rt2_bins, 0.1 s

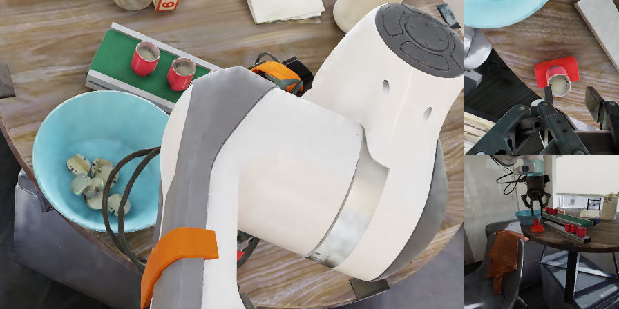R 500 -264 93, -2 -2 -100, 45 -89 0, 42. Camera 298 0 711, 40 -34 -85, -14 -94 31

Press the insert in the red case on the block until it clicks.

0 129 127 128 128 127 131 136
